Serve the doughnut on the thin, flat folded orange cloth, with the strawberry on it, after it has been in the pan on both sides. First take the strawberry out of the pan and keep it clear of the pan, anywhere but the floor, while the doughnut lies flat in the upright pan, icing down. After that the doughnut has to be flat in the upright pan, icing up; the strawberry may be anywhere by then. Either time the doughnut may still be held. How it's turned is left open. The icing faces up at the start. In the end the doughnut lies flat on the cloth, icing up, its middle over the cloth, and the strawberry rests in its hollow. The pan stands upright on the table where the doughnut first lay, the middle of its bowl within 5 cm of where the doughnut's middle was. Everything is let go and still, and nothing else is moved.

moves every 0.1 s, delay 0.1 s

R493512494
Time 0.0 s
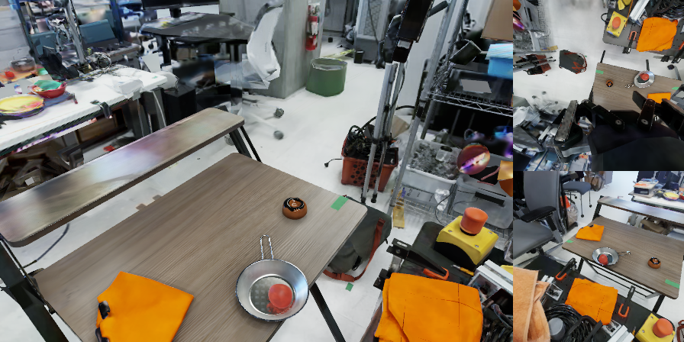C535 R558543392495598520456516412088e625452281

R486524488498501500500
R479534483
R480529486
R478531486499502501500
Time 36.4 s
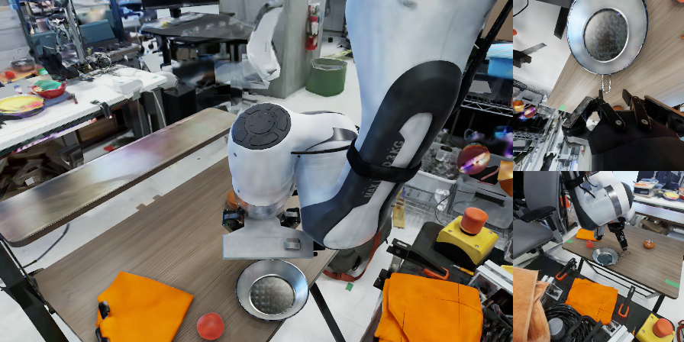C535 R502629375501592540400502498050e555482304

R508495505497497501500
R508496506497497501500
R508497506497497501500
R508497507497498501500
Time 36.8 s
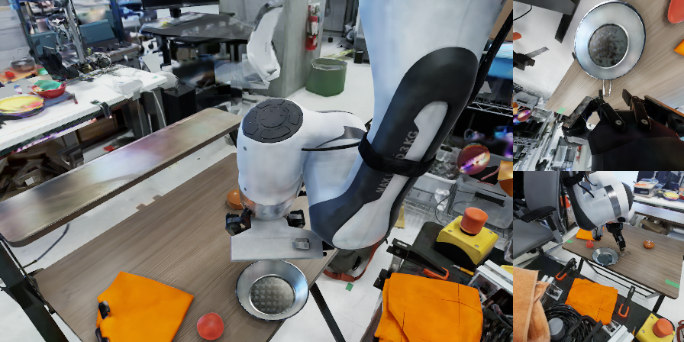C535 R503628371498594535400501494050e558480306

R507497510
R506496514
R505497516
R505497516
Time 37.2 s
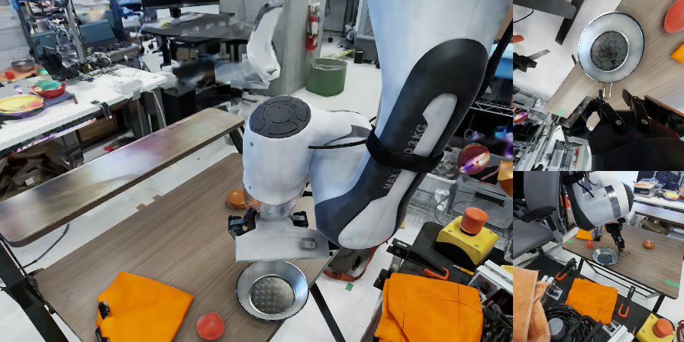C535 R503628369497594533400500492050e560479307

R505498516
R505498516
R504498515
R502499512
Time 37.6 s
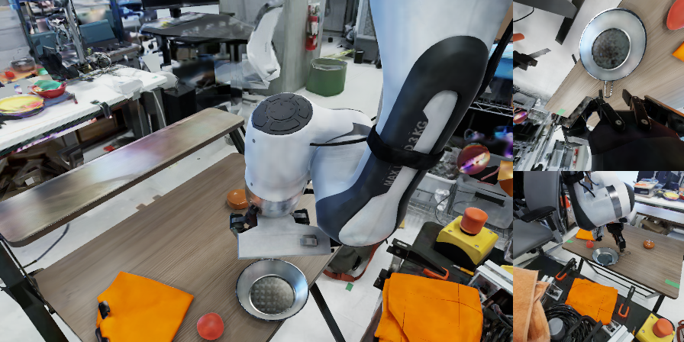C535 R504628371497594533400500492050e560478308

R499499508
R497500504
R497501502
R498501501
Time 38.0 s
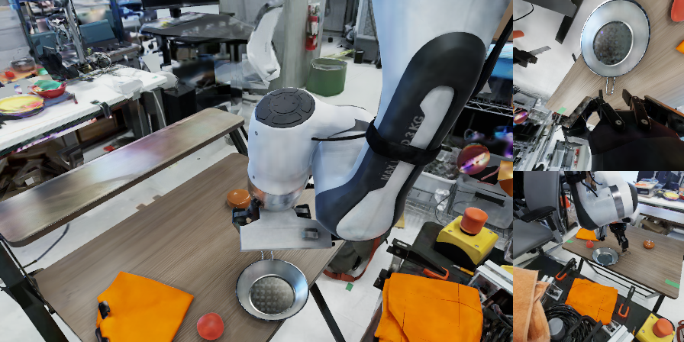C535 R505627373497594533400499492050e561478309

R499502501
R499502500
R499502500
R500502500
R500502501
R501502501
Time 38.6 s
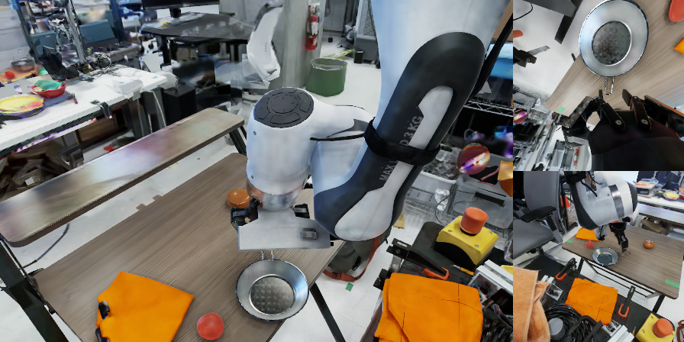C535 R504627373497594533400499492050e561478309

R500502501
hold
hold
hold
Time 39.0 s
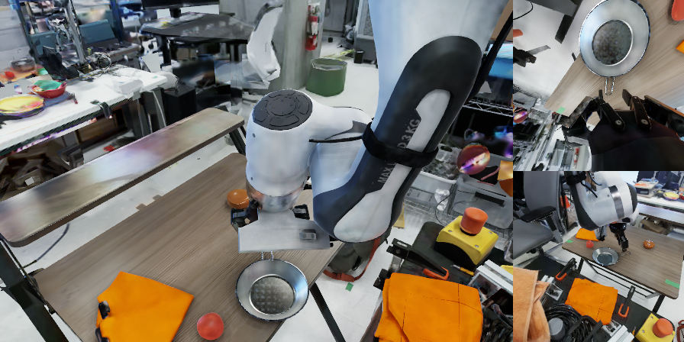C535 R504628373497594533400500492050e560479309

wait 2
R501509503
R501516506
R500522508
R499523509
R497521508
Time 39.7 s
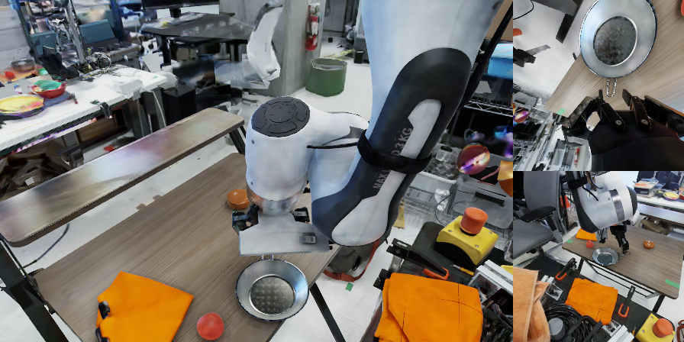C535 R505631374498594534400501493050e558481309

R497516507
R497512505
R497511504
R498510503
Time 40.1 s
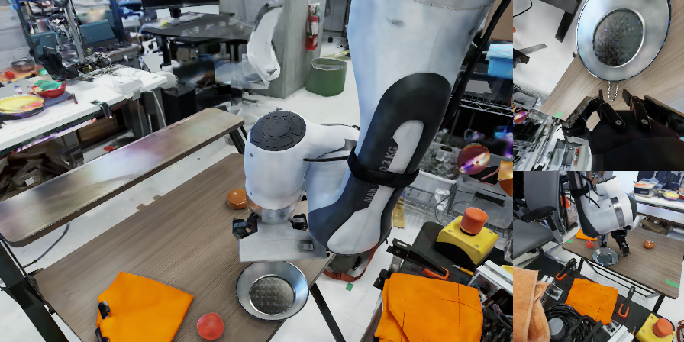C535 R505636376499594534400502492050e555485310

R498511502
R498511502
R498509502
R498506501
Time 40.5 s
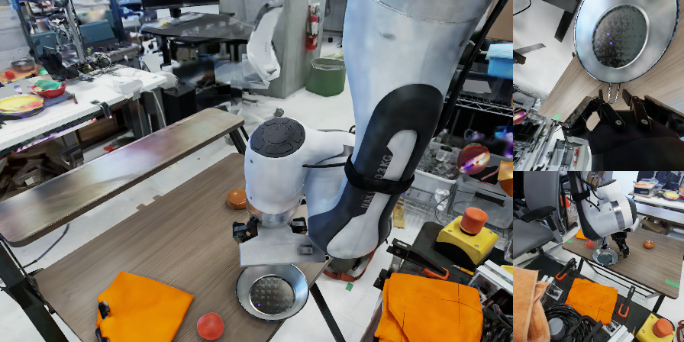C535 R505639376499594534400502492050e554487311

R498503501
R498501501
R498501501
R498501501
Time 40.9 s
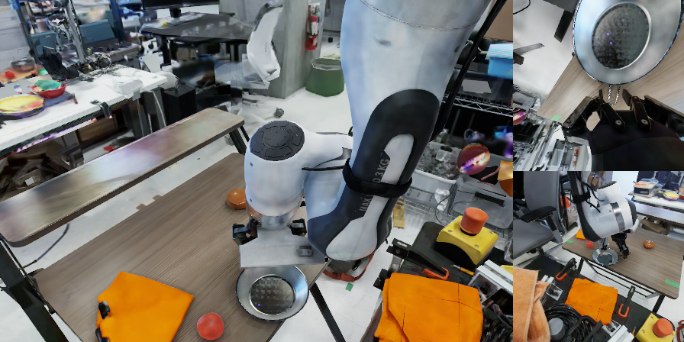C535 R505639376499594534400502492050e553488311

hold
hold
hold
hold
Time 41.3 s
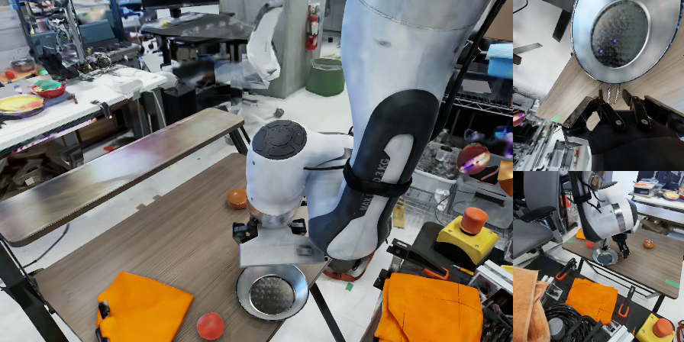C535 R505639377497594534400500492050e553489311

R499500498
R499500497
R499500498
hold
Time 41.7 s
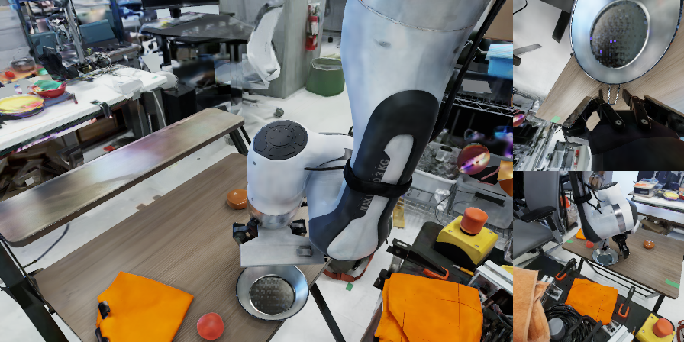C535 R504640377497594533400500493050e553489312

hold
hold
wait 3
R500499500501499499460
R500499500501499499460
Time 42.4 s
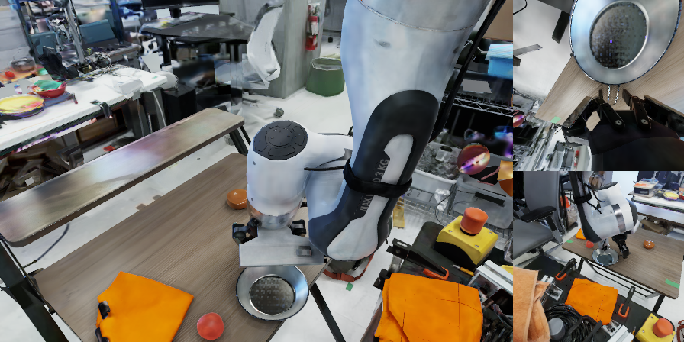C535 R504640377497594533400499493049e553489312

R500499500501499499460
R501499500501500499464
R501499500501500499474
R501499500501500499478
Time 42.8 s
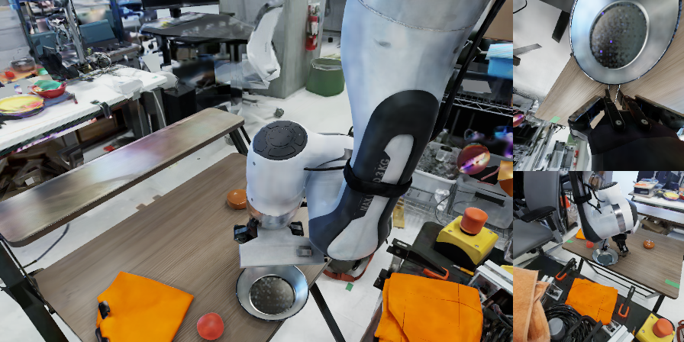C535 R504640377497594533400500492023e553489312

R501499500501500499478
R501499500500500499478
R502500501
R503500501
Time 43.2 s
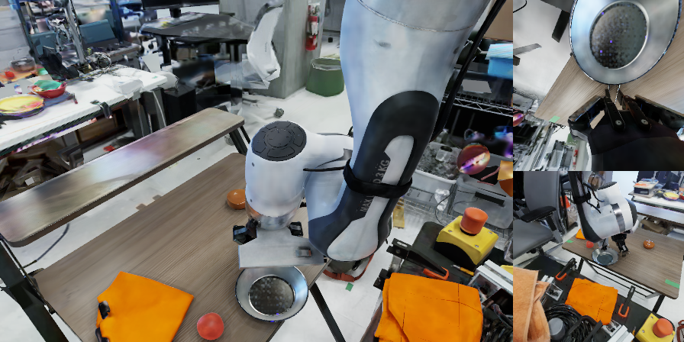C535 R504640376497594534400500492023e553489311

R502500501
R502500501
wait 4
R501487500
R500474500
R506467511500504501490
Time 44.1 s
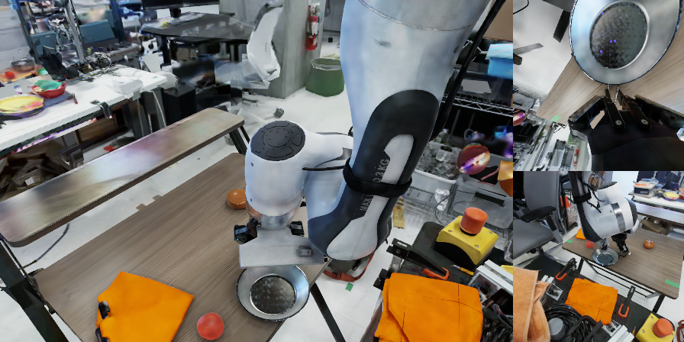C535 R505639377498594534400501492022e554488312

R512463520500507501490
R517467524499508501490
R521477528498509501490
R523488530497510501490
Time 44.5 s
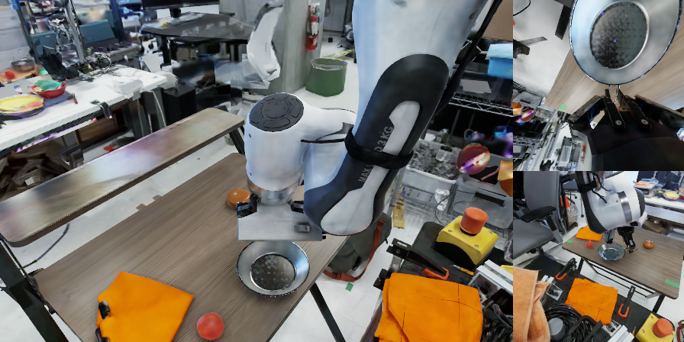C535 R507630385501593536400501500022e558484313

R522495531497510501490
R513498522498507502490
R510499524498506502490
R510501527498507502490
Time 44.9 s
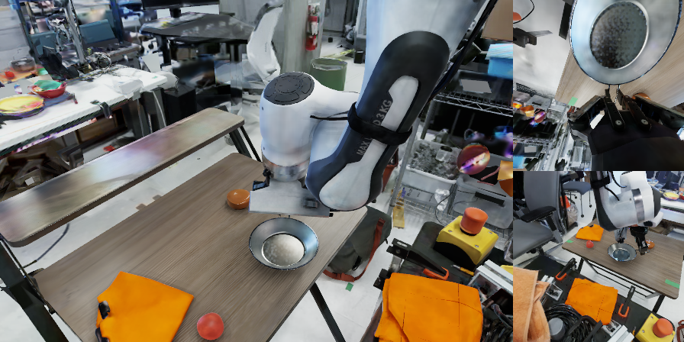C535 R515628395505594535401501511022e562482318

R512502534498508501490
R507503528499506501490
R508504531499506501490
R509506532499507501490
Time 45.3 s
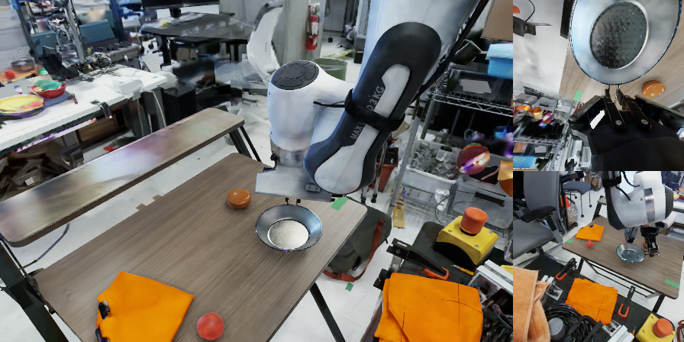C535 R521627405508594534402501519022e564483322

R511506537499508502490
R506506529499506502490
R507506531499506502490
R508506533498507501490
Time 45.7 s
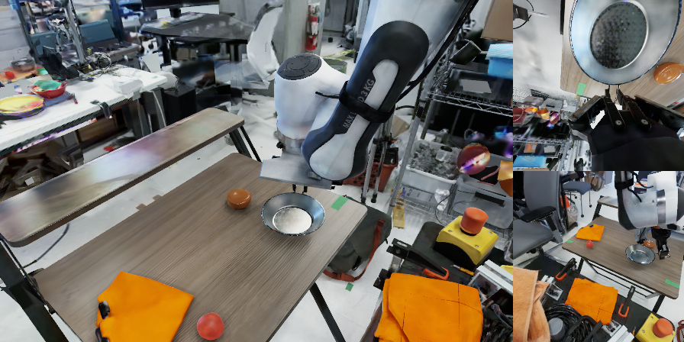C535 R526627415511593534404501528022e565486327

R511506538498508501490
R506505531499506502490
R505512530499506502490
R503518526499506502490
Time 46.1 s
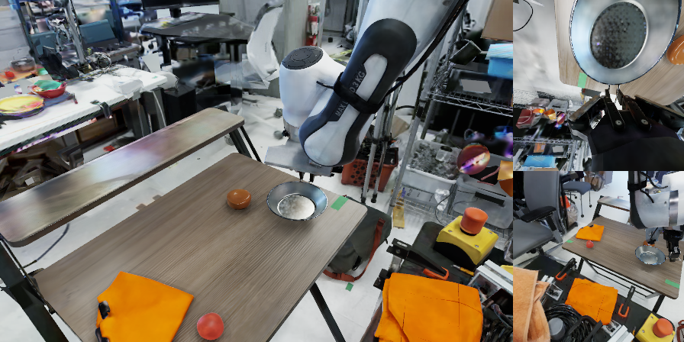C535 R532627425514593533407501536022e567489331

R502521524498506502490
R499520520498505502490
R496521515499502502490
R494521510
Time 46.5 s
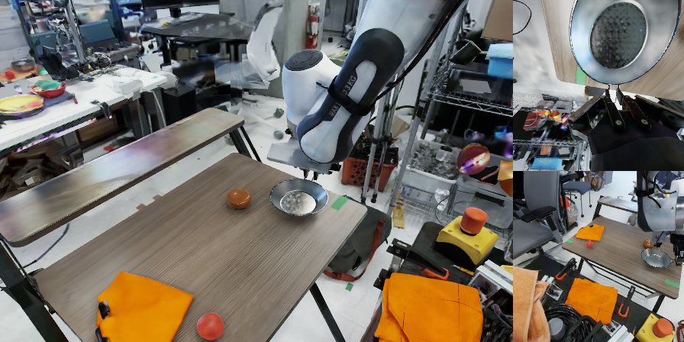C535 R535631432517593531410502543022e567493335

R492520506
R491519504
R490514504499500503490
R490513503499500503490
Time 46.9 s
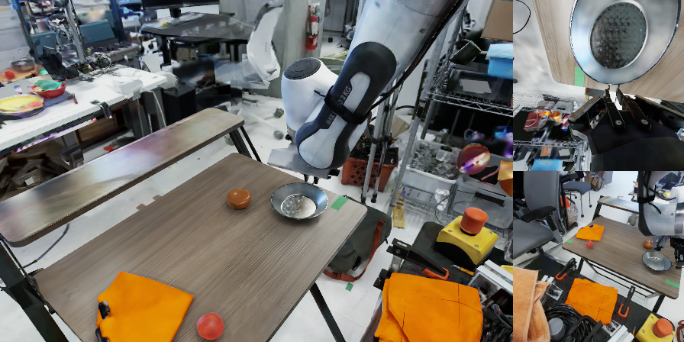C535 R536635433518593531410503543022e566497337

R490513503499499503490
R491514502499499503490
R491514502500499503490
R491511502500499503490
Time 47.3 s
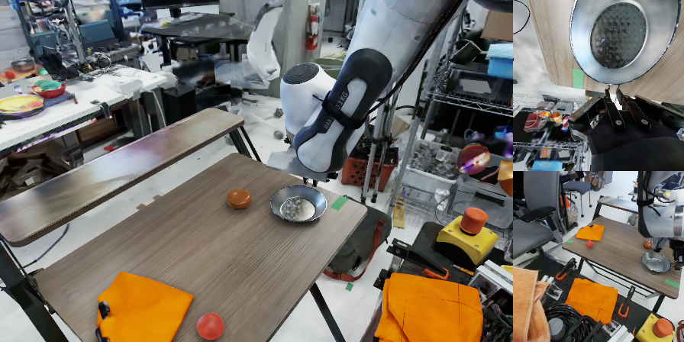C535 R536637433518594531410503544022e565499338

R491509502500499504490
R490506503500499504490
R490505503500499504490
R490505503500499504490
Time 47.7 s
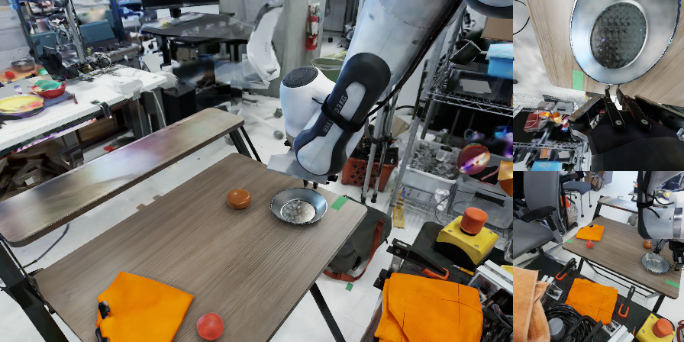C535 R536639433518594530410503544022e565500338

R490505502500499504490
R492505502500499503490
R495504502
R497503501500499501523
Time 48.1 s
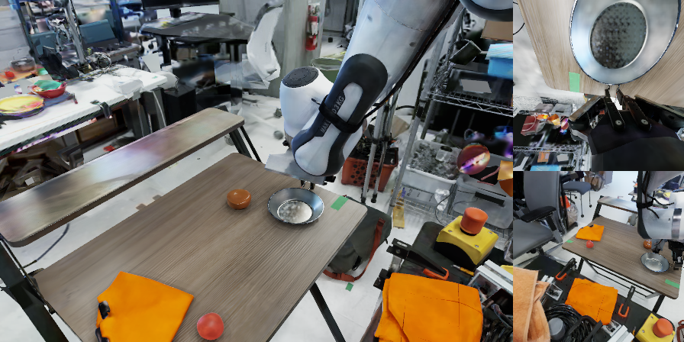C535 R534639434516594530410501544022e565501339

R499502500500499500523
R500501500500500500523
R500500499500500500514
R500499499500500500505
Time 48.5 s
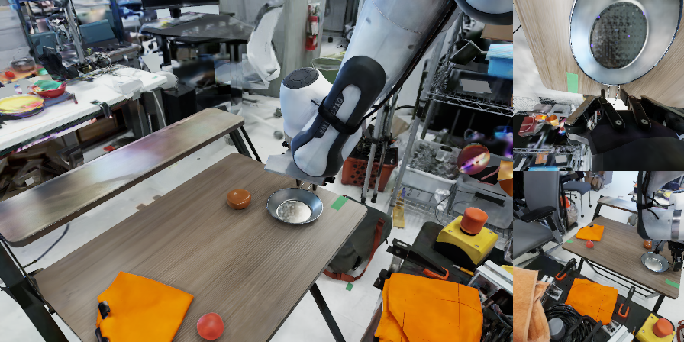C535 R533640434515594530410500543043e565502339

hold
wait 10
R501483499
R501466499
R489461495505500497500
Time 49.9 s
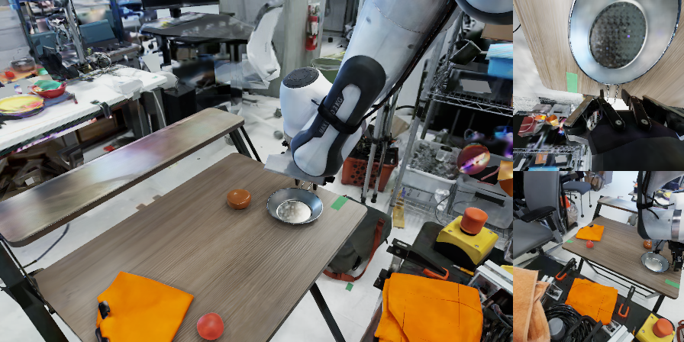C535 R533639434514594531410500543046e564501338

R479461489509501494500
R477469484510502492500
R470482479512503490500
R468490481514503489500
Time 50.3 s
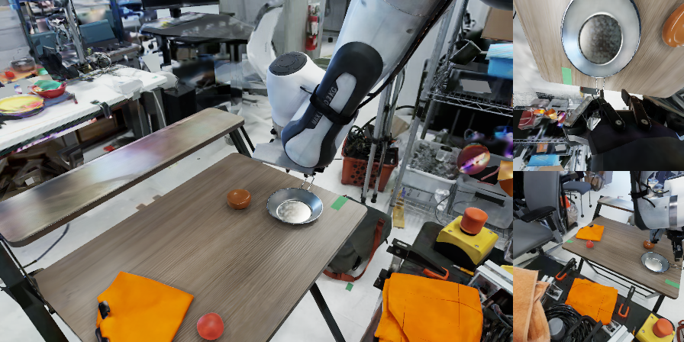C535 R525629433515591538409498541046e560497331

R472495487515503490500
R470498492516503490500
R467500496518503489500
R468499501517502490500
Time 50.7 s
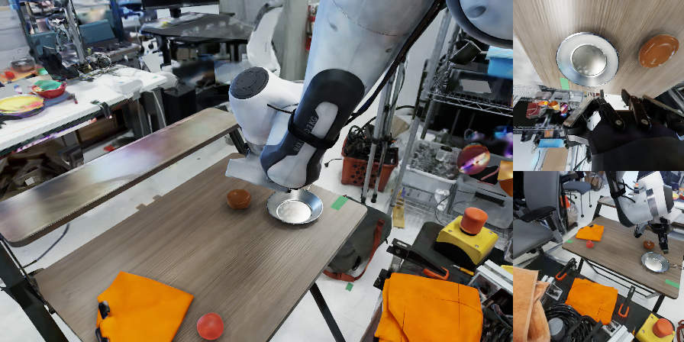C535 R514627425522585548409500542046e551500320

R463498502519502490534
R462497503519502490534
R463496504519502490531
R472496506515501492521
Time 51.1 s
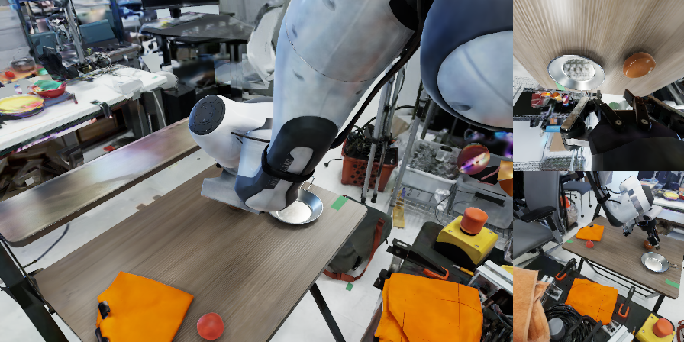C535 R503628421529576558410501544064e543508310

R475496508514501494511
R480495510513501494500
R482493510513501495500
R482493508512500495500
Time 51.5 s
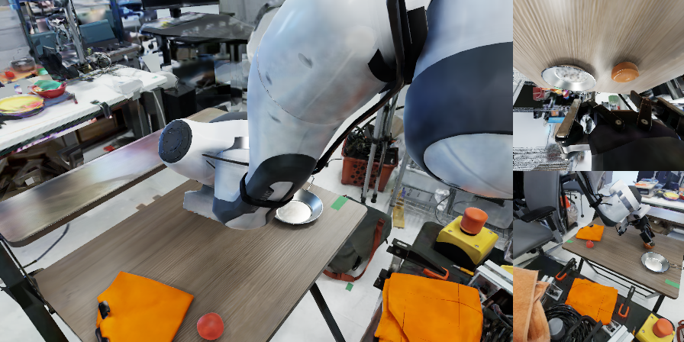C535 R496628420533570564410502544080e539515306

R484494506511500496500
R485494506511500496500
R487493506510501496500
R488493506510501496500
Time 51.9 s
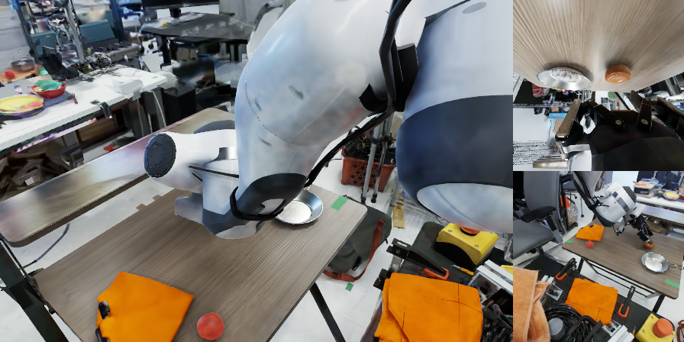C535 R492628419534565568410502544080e538519304

R487493506510501496500
R489493506509500497500
R492493506508500498500
R495493506507500498500
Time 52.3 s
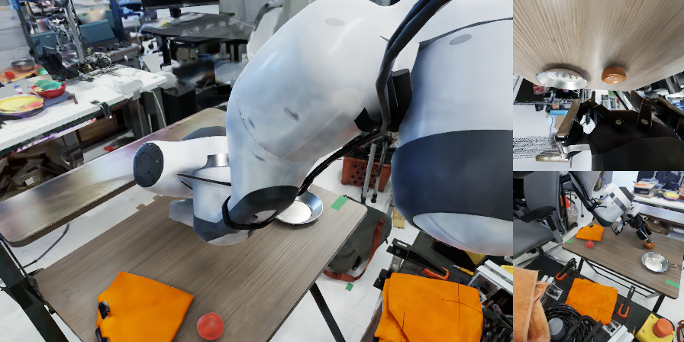C535 R489628419536563569410502544080e537522303

R497492507507500498500
R497492507507501498500
R497492506506501498500
R497494504505500499500
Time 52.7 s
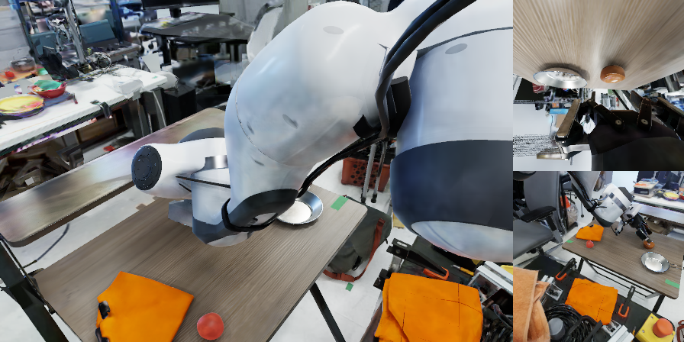C535 R489628420536561571410502544080e537524303

R498497502504500499500
hold
hold
hold
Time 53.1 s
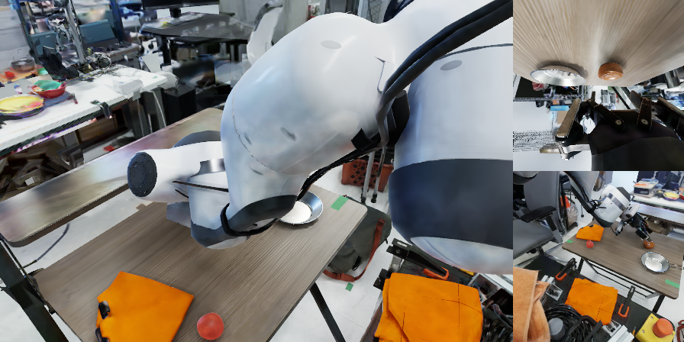C535 R488627420537557573410500545080e537525303

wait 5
R502510501
R503518503
R504524504
R503523504
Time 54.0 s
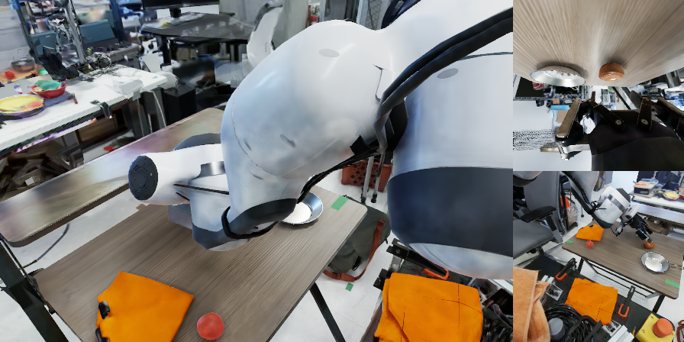C535 R489628421537556574411501545080e537526303

R501522504
R498520504
R497518503498499503500
R496518503498500503500
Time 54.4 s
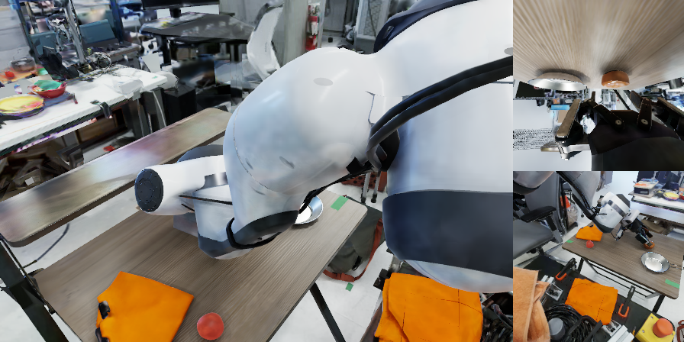C535 R491633421538555574411502545080e537530303

R496516502497500503500
R495516502497500503500
R496517501497500503500
R496517501498500503500
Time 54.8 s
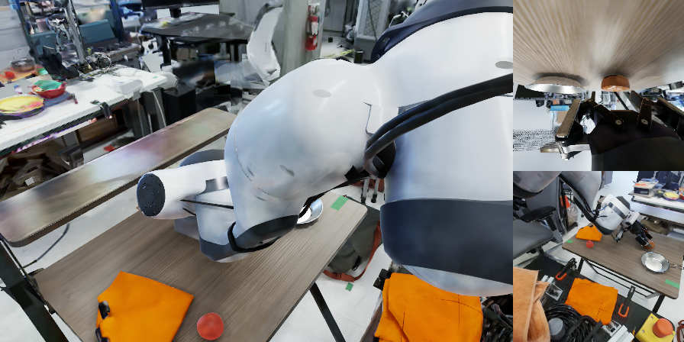C535 R491635422538555574411502545080e537532304

R497515500498500503500
R497512500498500503500
R496510500497500503500
R496508500497500503500
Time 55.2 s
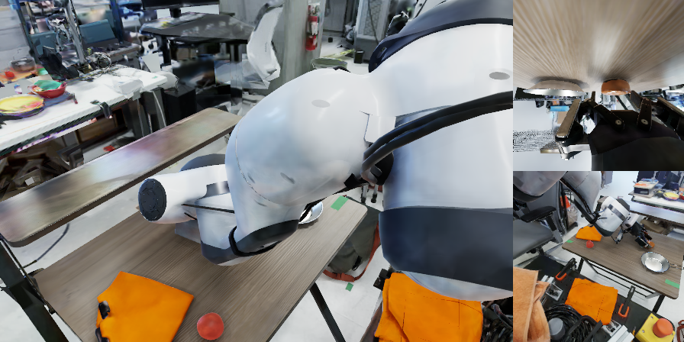C535 R491637422538555575410501545080e537534305

R496508500497500503500
R497508500497500503500
R497507500497500502500
R498506500
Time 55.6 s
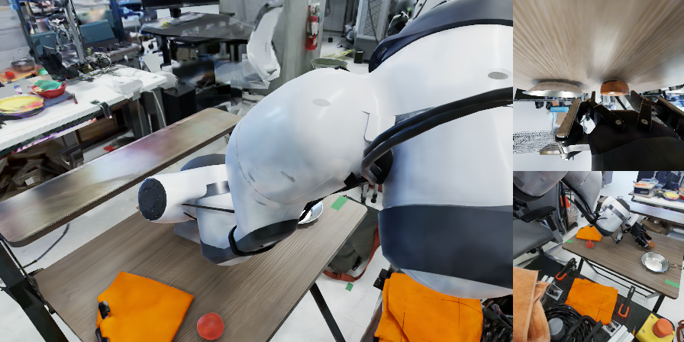C535 R490638422537556574411501545080e537534305

R498504500
R499502499
hold
hold
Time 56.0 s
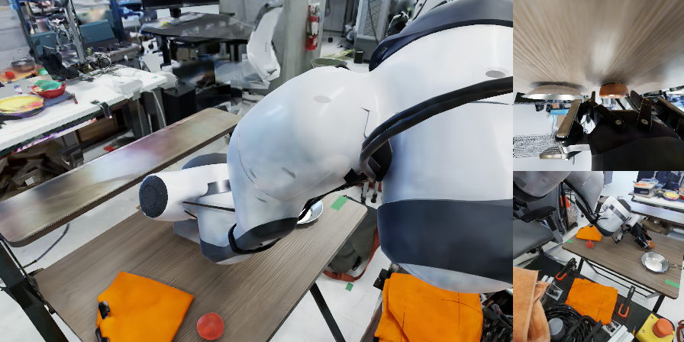C535 R490639422537558573411500545080e537534306

hold
hold
hold
R500499500501500500460
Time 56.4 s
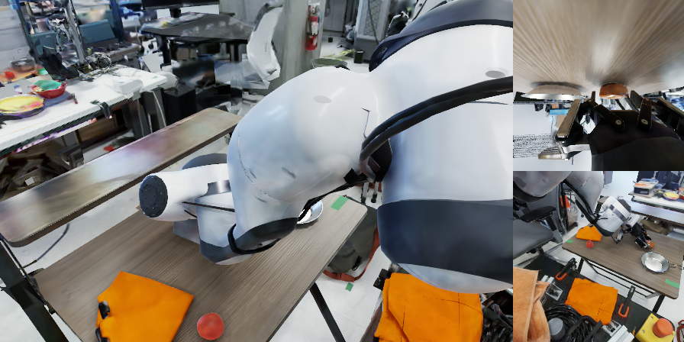C535 R490639422537558573410501545080e537534306

R500499500501500500460
R500499500501500500460
R500499500501500500460
R500499500501500500460
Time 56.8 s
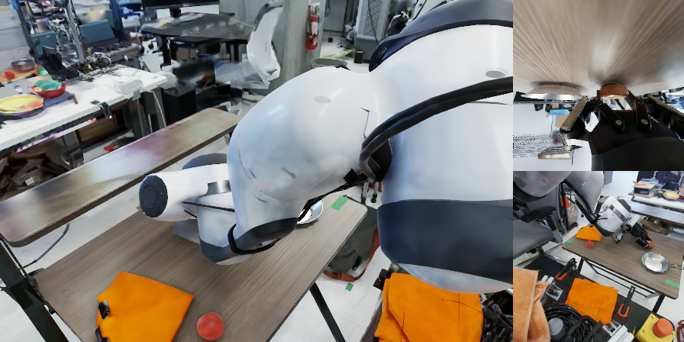C535 R490639422537558573410501544060e537534306

R500499500501500500460
R500499500501500500460
hold
hold
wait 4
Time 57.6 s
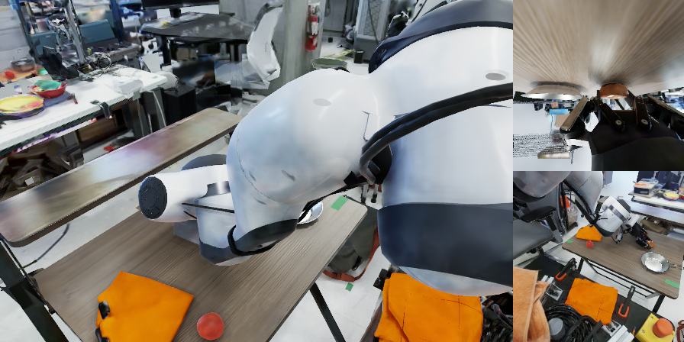C535 R490639422537557573410501544060e537535306

hold
hold
hold
hold
R500487500
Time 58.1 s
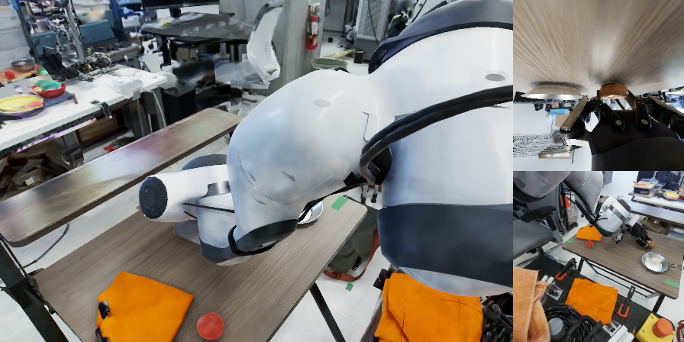C535 R490639422537557573410500544060e537535306

R501474500
R517465495
R534461489
R549470484497501500490
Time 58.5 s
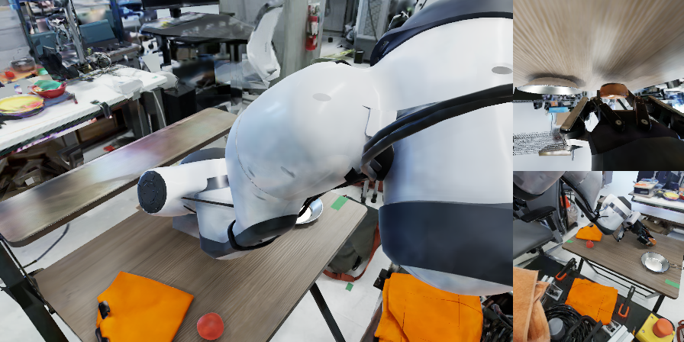C535 R490634424536556575410499544060e537532304

R557481479496501499490
R558491476496500499490
R558497475497500499490
R557499475
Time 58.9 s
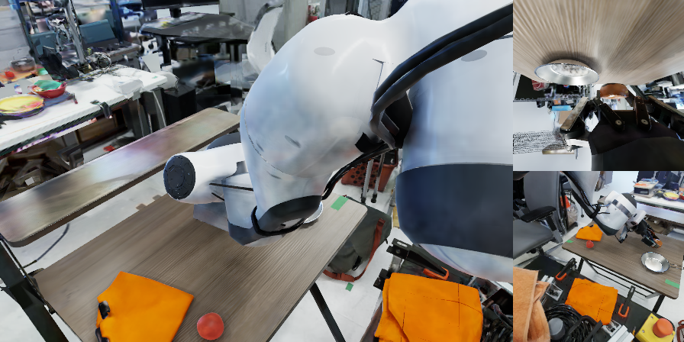C535 R503628423536556574410499545060e536522298

R555499476
R547505478
R538511480497500500490
R530514482497499500490
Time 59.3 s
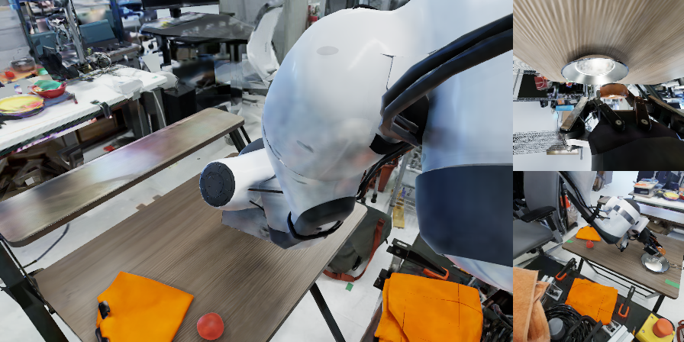C535 R518629419537556574411499545060e536518293

R521512486
R514512489
R508512493
R504513494
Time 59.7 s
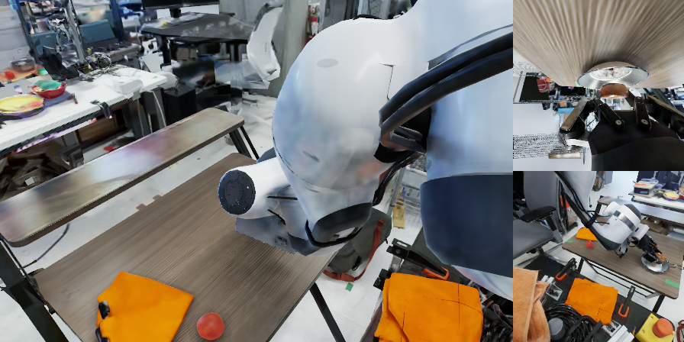C535 R524633417537557573411499546060e536518292

R503513495
R502514495
R501515495
R500515496
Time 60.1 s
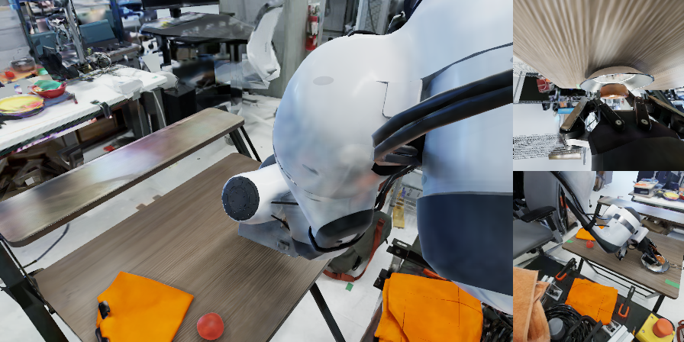C535 R525635417537557573411499545060e535520291

R498515496
R497512496
R497510497
R497508497
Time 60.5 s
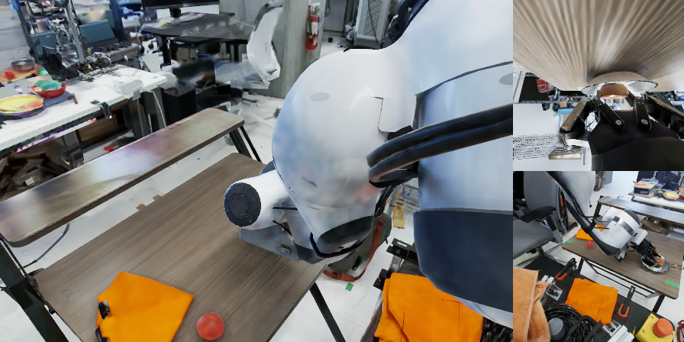C535 R526637416537557574411499545060e535522291

R497507497
R497507497
R498507497
R498506498
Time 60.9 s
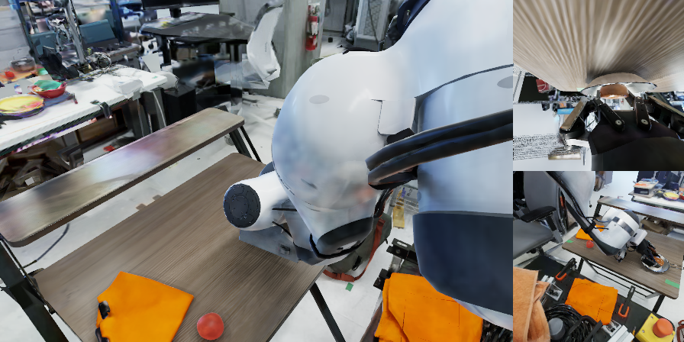C535 R525638416536557574411499545060e535522291

R499505499
R500503501
R501502501
R501502500
